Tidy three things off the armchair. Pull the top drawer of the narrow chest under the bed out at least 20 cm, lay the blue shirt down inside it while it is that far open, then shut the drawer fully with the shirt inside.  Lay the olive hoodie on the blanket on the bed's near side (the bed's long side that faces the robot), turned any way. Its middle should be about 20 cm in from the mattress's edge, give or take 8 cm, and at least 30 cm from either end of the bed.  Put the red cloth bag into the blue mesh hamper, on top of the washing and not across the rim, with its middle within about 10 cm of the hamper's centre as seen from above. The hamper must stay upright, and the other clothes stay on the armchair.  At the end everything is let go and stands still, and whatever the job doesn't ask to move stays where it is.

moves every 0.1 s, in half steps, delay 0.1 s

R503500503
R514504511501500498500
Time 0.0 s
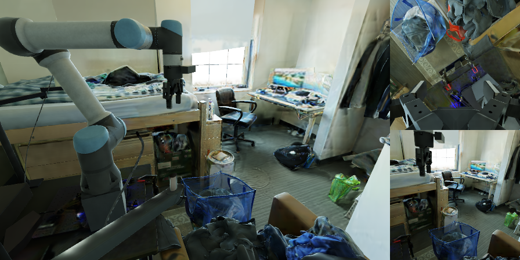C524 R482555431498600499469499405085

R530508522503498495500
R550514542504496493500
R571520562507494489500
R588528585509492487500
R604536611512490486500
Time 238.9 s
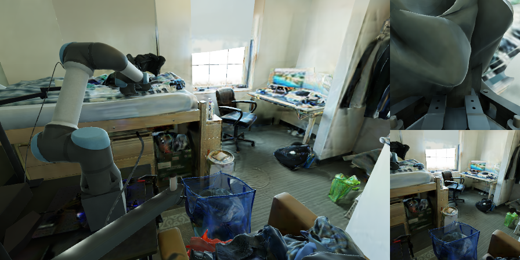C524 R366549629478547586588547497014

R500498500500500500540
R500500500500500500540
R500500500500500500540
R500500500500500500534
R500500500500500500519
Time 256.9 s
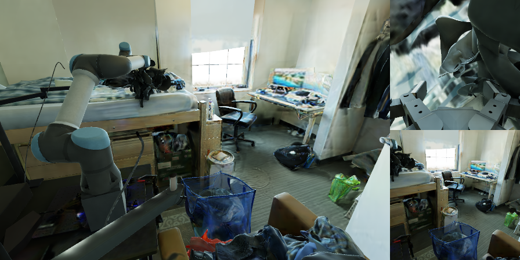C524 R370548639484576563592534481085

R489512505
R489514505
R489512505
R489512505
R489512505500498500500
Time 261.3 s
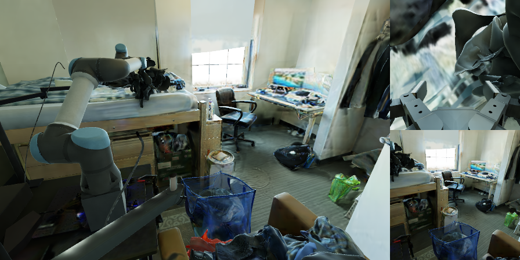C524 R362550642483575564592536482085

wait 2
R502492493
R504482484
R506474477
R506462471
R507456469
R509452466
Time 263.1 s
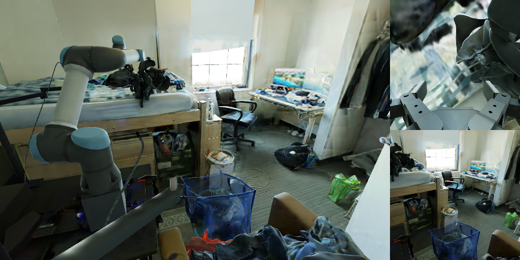C524 R363538630483575563592536482085

R512450463
R514450462
R514450462
R514452462
R514452462
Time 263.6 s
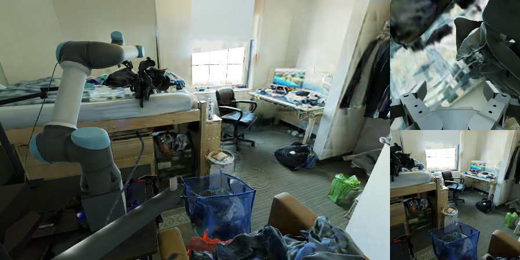C524 R365532625483575564592536482085

R514452462
R514452462
R514452462
R512460471
R512460471
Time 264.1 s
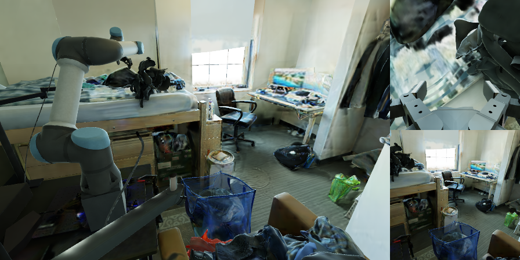C524 R366526620483575564592536482085

R512460471
R511458467
R513456465
R514454462
R514454462
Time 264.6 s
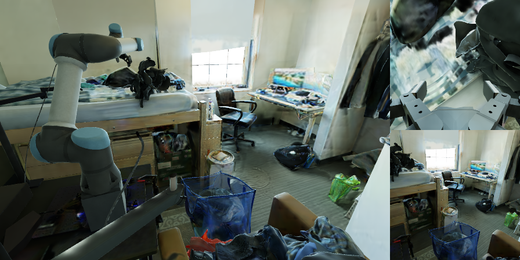C524 R367522617483575564592536482085

R514452462
R514452462
R514452462
R514454462
R514454462
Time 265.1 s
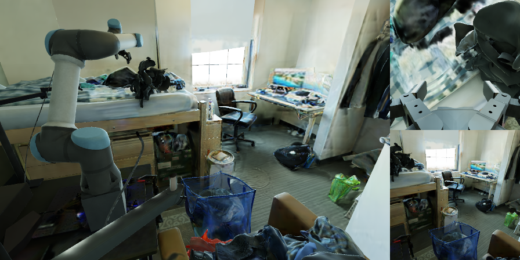C524 R368516612483575564592536482085

R513454461
R513454461
R513454461
R513454461
R514454462
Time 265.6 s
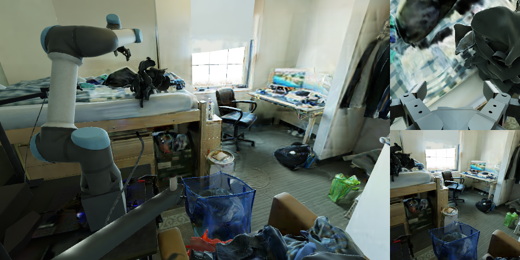C524 R370511607483575564592536482085

R512462469
R510472478
R508480485
R505484490
R504488493
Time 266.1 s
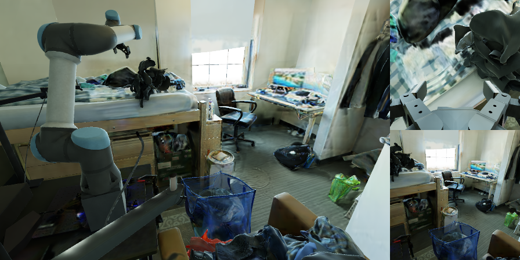C524 R371507603483575564592536482085

R505490494
R505490494
R503494497
R501496498
hold
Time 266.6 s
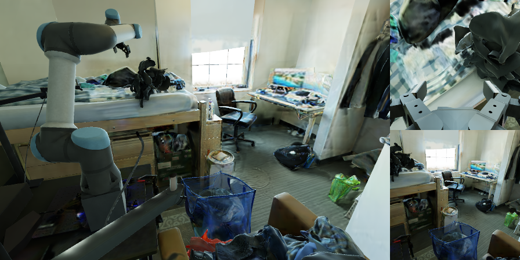C524 R371506603483575564592536482085

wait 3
R504504501499498498500
R516508497499496496500
R534516494498492492500
R557526489496486487500
R582536482495480483500
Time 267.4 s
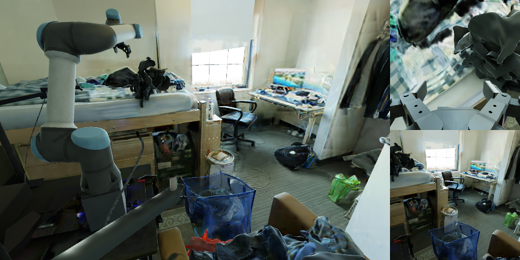C524 R372506602483575564592535483085

R605544473494474479500
R623552464491468476500
R637560455490464474500
R649566445490460472500
R656570435490456474500
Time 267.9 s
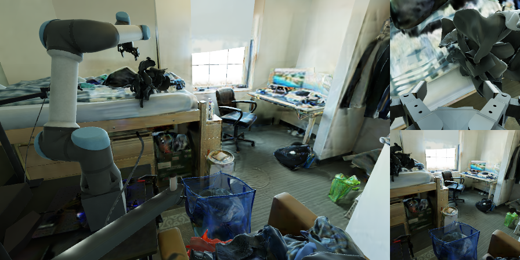C524 R387512599484579559597525494085

R659572426490452474500
R657572418491450476500
R653572413493450477500
R648570408494450481500
R639568405497452482500
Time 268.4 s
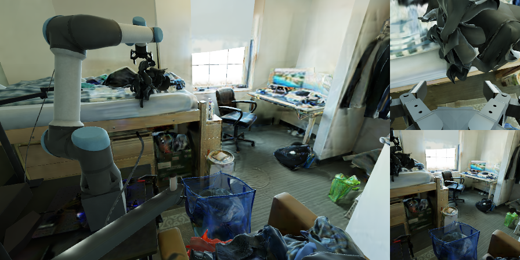C524 R412524587482584550598510519085

R628564406498454486500
R614560408498456488500
R601554412501460489500
R585548421502464491500
R571540431502468493500
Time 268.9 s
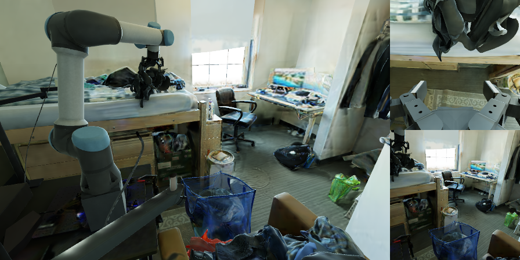C524 R430532575477586545592504539085

R554532444503474495500
R540522459501482498500
R523514472502488499500
R514508483500494500500
R506504492
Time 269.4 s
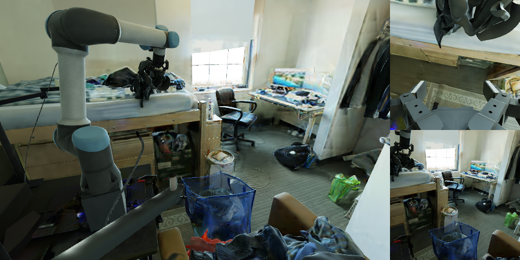C524 R439537566474587543585500552085

R503502495
hold
hold
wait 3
R496510507498500499491
R493520512497502497491
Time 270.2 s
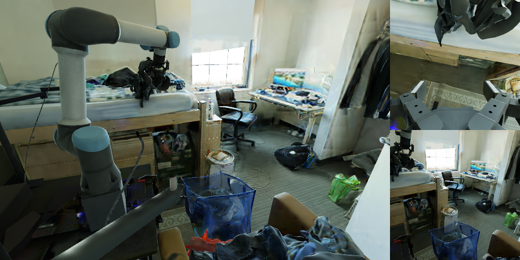C524 R440538565473587542585500553085

R489528520495502497491
R487536525494502495490
R486542529493502496500
R486544529493502496500
R484544532493502496500
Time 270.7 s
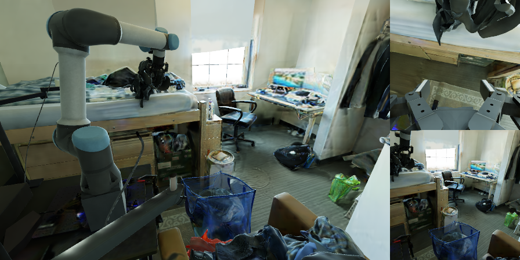C524 R438541567475588540585500552075

R484544532493502496500
R487534527494502495500
R487534527493502496491
R487536527493502496491
R488538529493502496491
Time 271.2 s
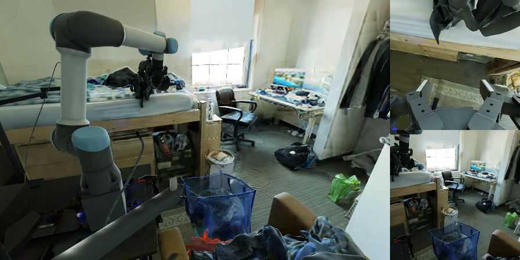C524 R436546570477590537586500551075

R486542529493502496490
R486544531493502496500
R484544532493502496500
R484544532493502496500
R484544532493502496500
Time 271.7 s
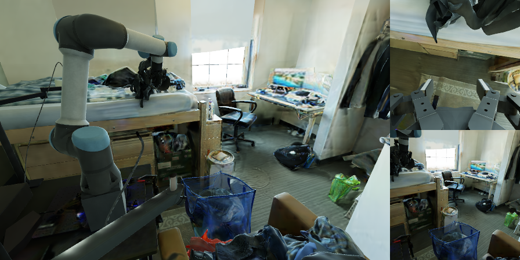C524 R435552574480592534587501550065

R487536527494500495500
R487536527494500495491
R487536527494500495491
R485538527493502496491
R484542530493502496490
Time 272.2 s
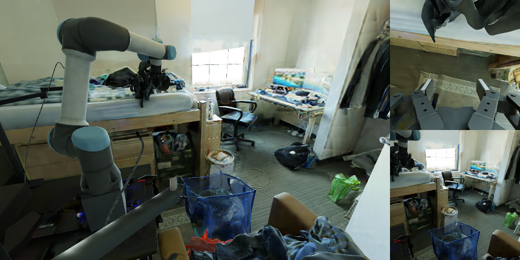C524 R433557577482593531587500550062

R484544532493502496500
R484544532493502496500
R484544532493502496500
R482544532493502496500
R487536527494502495500
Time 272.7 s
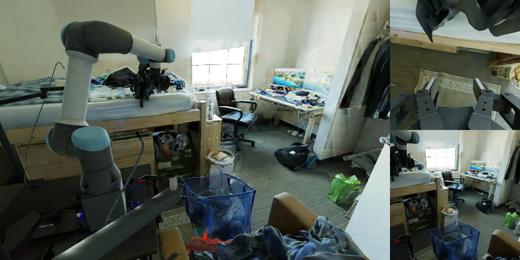C524 R431563581484595528587501548055

R485534527494502495500
R484534530495502497500
R483534534495502497500
R482536537495502497500
R480536539495502497500
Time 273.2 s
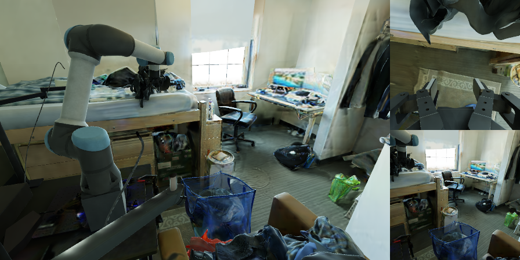C524 R429567585486596525588500547055

R480536539494500495500
R482530530495500497500
R482528532
R481526535
R480526539
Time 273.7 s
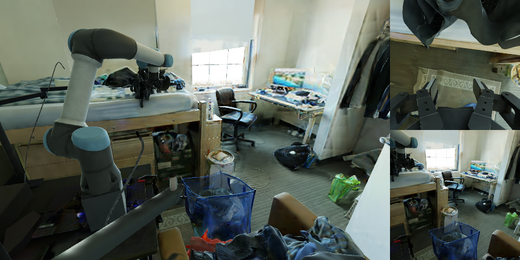C524 R426571590487596523588500547055

R477526542
R476524545
R476522545
R476522545
R476522545
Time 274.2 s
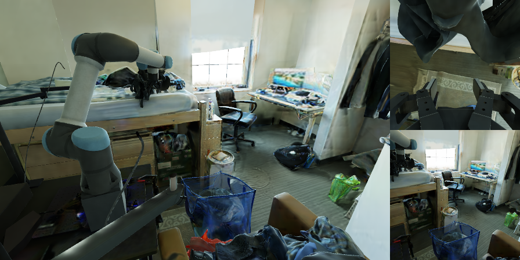C524 R424573595487596523588500547055

R474520545
R474518547
R474516547
R478514538
R478512538
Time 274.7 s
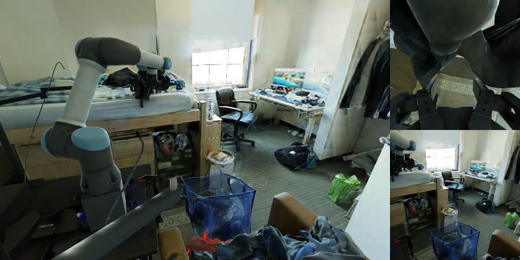C524 R421575601487596523588500547055

R478512538501500502500
R478510538
R477510540
R475510543502500501500
R475510541
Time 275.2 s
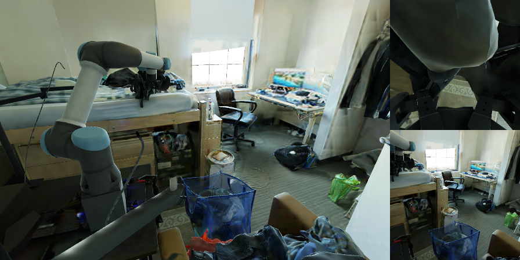C524 R418575607487596524588501547055

R475510543
R473508543
R475508541
R475508541502500501500
R476510538
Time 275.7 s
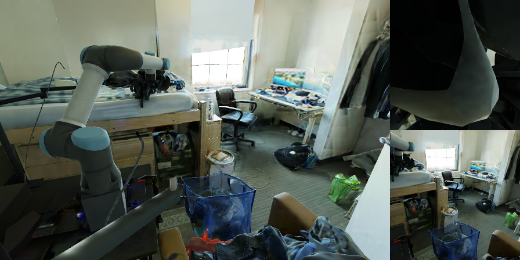C524 R415575613487596525588500547055

R477510536
R479510533
R480510531
R481512527
R482514524
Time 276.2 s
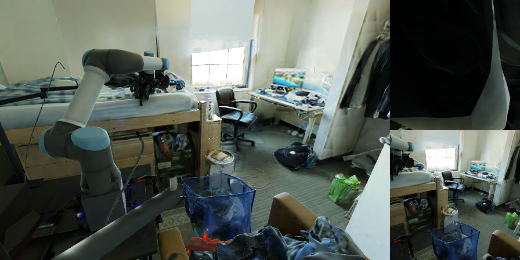C524 R412575618487596526588500547055

R482514522
R482514522501498502500
R483516520
R482516518
R484518515
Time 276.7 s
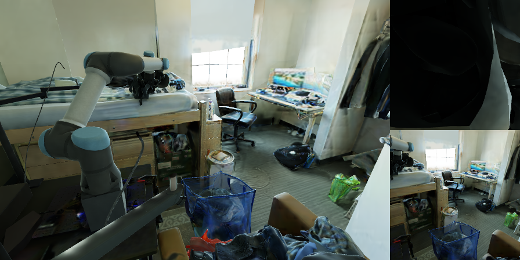C524 R411574620486595527588500547055

R483518513
R483518513
R483518513
R484518511
R484518511
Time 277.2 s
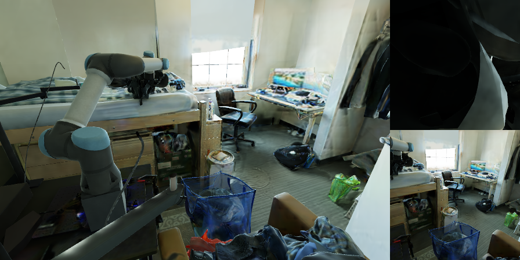C524 R410574622486595527588500547055

R484516511
R484516511
R486516510
R486516510
R486516510
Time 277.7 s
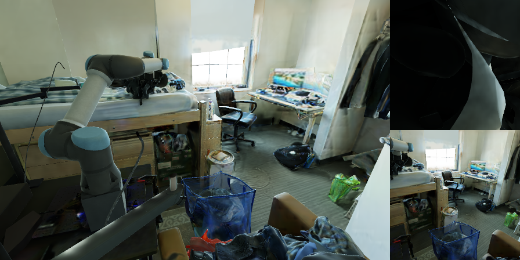C524 R410575624486595527588500547055

R486516510
R486516510
R486516510
R488516508
R490516507
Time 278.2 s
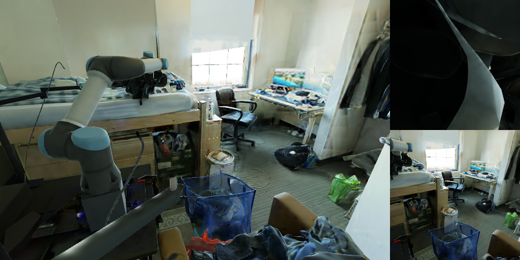C524 R409575625486595527588500547055

R489516505
R490516503
R490516503
R490514503
R492514502
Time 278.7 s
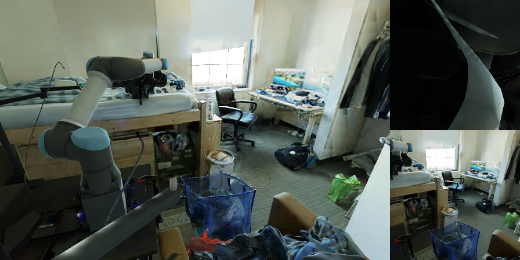C524 R409575625486595527588500547055

R492512502
R494510502
R496510501
R498508501
R498506501
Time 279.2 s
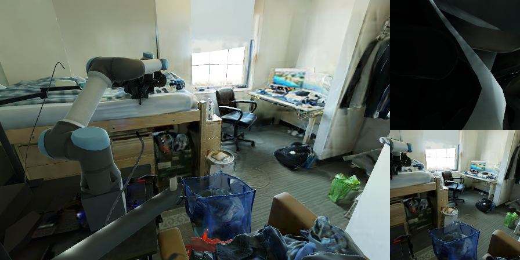C524 R408576625486595527588500547055

R498504501
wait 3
R493502511505500503500
R485500519507500504500
R482500524509500503500
R478500530510500505500
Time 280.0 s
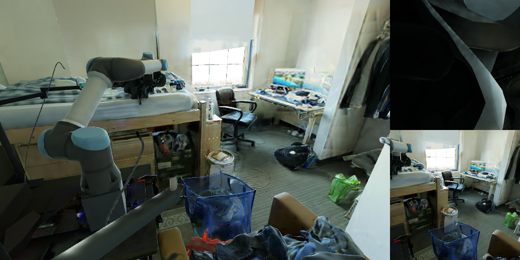C524 R407576626485595528588500547055

R474500533510500505500
R476498532510500505500
R476496532510500505500
R476496532510500505500
R478494532510500505500
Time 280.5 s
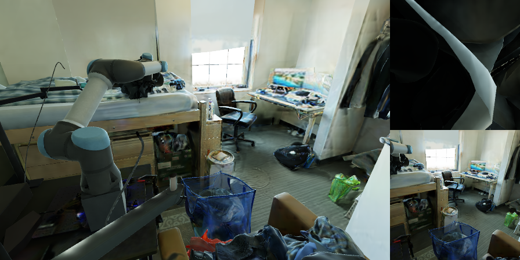C524 R404577631483593532588500547055

R479494529510500505500
R481494527510500505500
R482494524509500503500
R483494522507500504500
R485492521507500504500
